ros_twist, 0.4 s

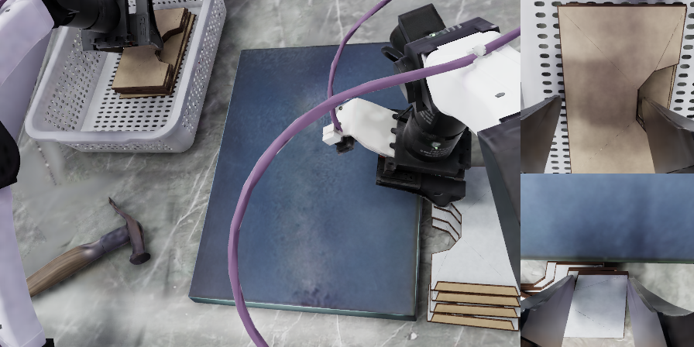R 318 -163 30, -2 30 -95, 100 -3 -3, 50. L 579 330 47, 56 -2 -83, -2 -100 1, 77. Camera -19 -189 717, 43 33 -84, 13 -95 -30

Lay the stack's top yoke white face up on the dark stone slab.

right_twist: {linear: {x: 0.015, y: -0.002, z: 0.006}, angular: {x: 0.01, y: 0.00, z: -0.01}}
right_gripper: {position: 0.009}
left_twist: {linear: {x: -0.013, y: 0.004, z: 0.044}, angular: {x: 0.00, y: 0.00, z: 0.00}}
left_gripper: {position: 0.082}
